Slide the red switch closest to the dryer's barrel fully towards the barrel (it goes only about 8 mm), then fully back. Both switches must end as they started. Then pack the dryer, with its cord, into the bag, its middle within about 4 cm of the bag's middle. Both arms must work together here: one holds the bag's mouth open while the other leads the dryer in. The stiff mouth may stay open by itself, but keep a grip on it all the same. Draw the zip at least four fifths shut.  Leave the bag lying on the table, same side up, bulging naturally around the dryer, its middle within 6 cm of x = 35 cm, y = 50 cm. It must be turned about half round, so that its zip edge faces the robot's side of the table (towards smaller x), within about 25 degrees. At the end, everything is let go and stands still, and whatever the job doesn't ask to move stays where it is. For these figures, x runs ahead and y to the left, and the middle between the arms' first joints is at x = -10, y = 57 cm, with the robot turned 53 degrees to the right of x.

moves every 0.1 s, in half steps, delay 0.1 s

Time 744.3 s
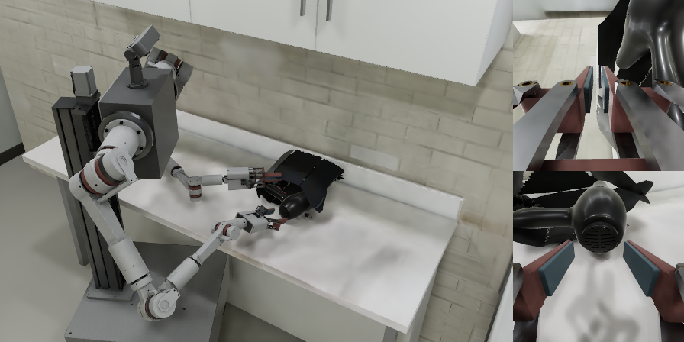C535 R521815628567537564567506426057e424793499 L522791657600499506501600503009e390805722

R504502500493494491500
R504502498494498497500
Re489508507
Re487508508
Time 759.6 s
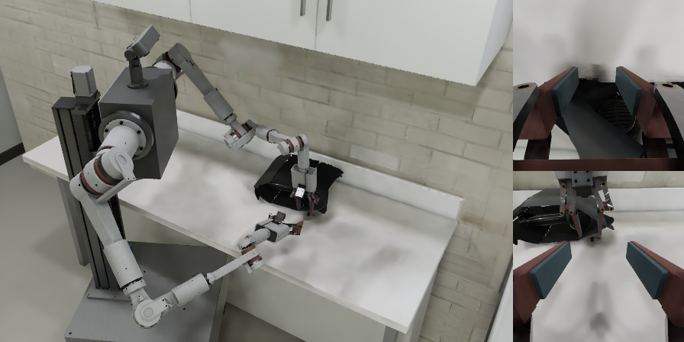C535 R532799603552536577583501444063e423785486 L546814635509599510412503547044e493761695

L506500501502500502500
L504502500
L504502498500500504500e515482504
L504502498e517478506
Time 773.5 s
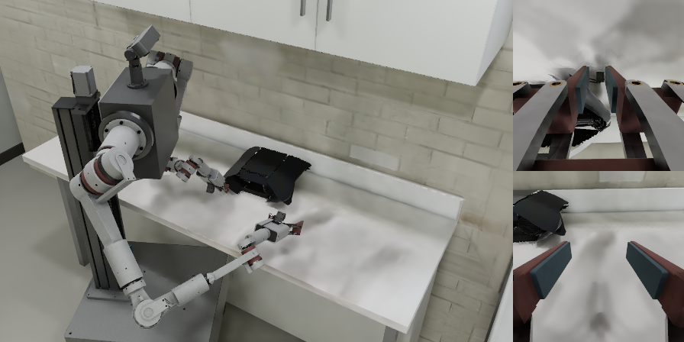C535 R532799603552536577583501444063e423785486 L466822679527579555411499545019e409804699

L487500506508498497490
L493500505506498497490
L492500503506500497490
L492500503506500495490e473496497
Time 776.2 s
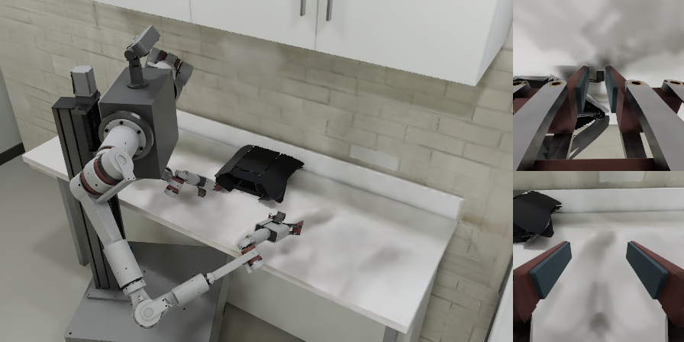C535 R532799603552536577583501444063e423785486 L459823683532567567410498544019e391801697

L494502505e476492499
L494502505e471490495
L491502505
L494500503
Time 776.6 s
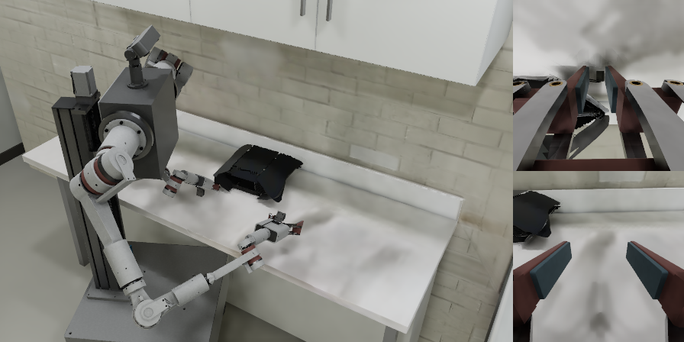C535 R532799603552536577583501444063e423785486 L457823684533567567411499545019e388800698

L496500504
L496500504
L496500502e482494498
L496502502e479492496
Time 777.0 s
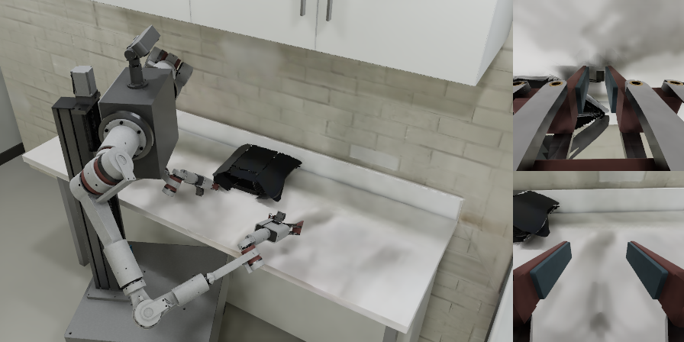C535 R532799603552536577583501444063e423785486 L457823685533566567411499545019e387800698

L493502505
L496500504
L496500502
L496500502
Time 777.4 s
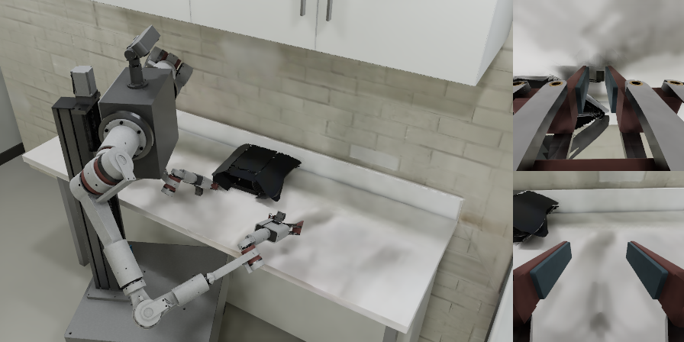C535 R532799603552536577583501444063e423785486 L456823685532567567410499544019e384799698

L496500504
L496502504e484494498
L496502502e481492496
L494500503
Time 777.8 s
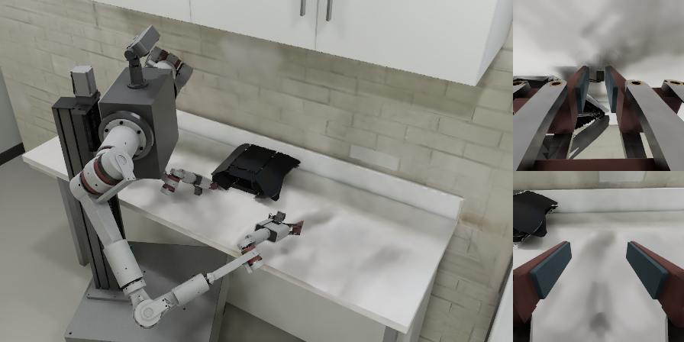C535 R532799603552536577583501444063e423785486 L455823686533567567411499545019e383798699

hold
hold
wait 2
L500500500500500500516
L500500500500500500516
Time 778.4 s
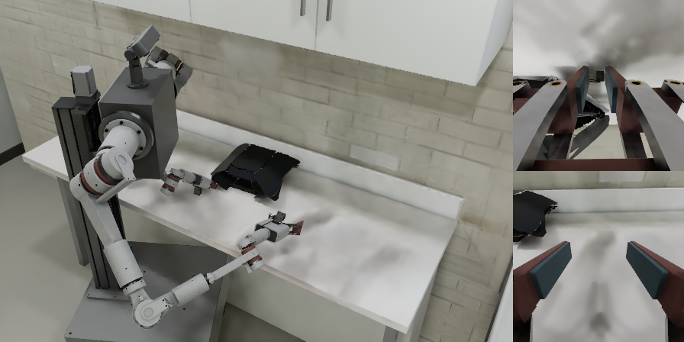C535 R532799603552536577583501444063e423785486 L455823686533567567410499544020e382798699

L500500500500500500513
hold
hold
hold
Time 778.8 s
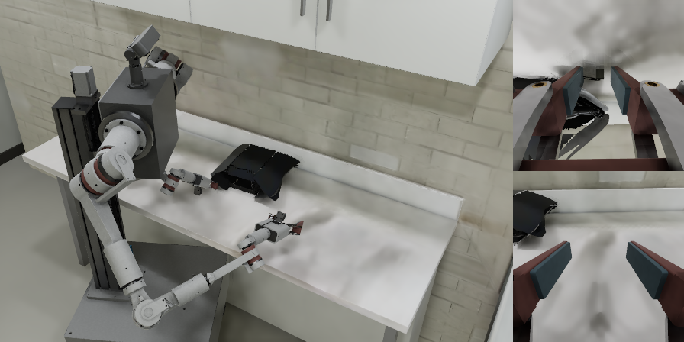C535 R532799603552536577583501444063e423785486 L455823686533567567410499544033e382798698

hold
L495492493504498500500
L492484485508496497500
L494486487506496497500
L494486487508496497500
L492482483509494495500
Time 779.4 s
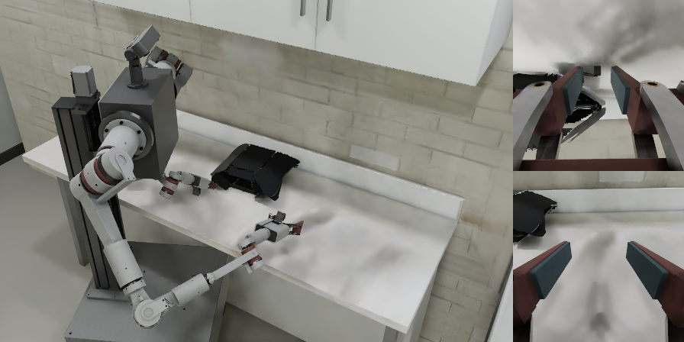C535 R532799603552536577583501444063e423785486 L453820684531562572409498541033e383797694

L492482483509494495500
L492482485509494495500
L492480485509492495500
L494478483509494495500
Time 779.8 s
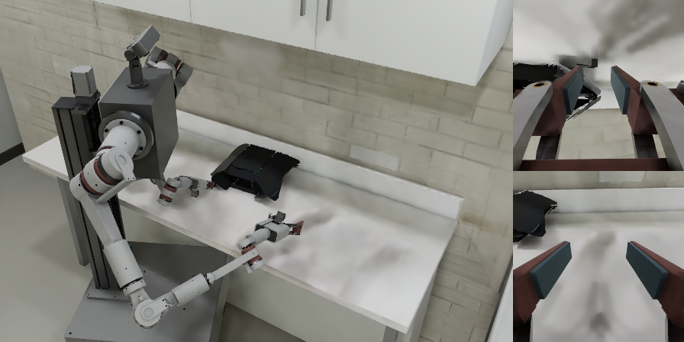C535 R532799603552536577583501444063e423785486 L450815681529555578406499535033e387797690

L501486488506498495500
L502496496
hold
hold
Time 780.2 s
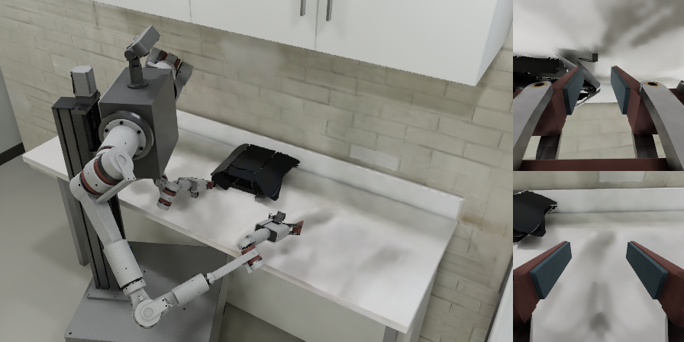C535 R532799603552536577583501444063e423785486 L450814679529552580406500534033e392798689

hold
hold
hold
hold
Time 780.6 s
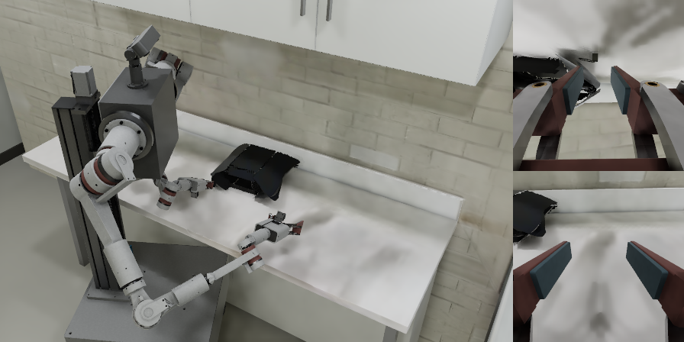C535 R532799603552536577583501444063e423785486 L450814679529552580406500534033e392798689

hold
hold
hold
hold
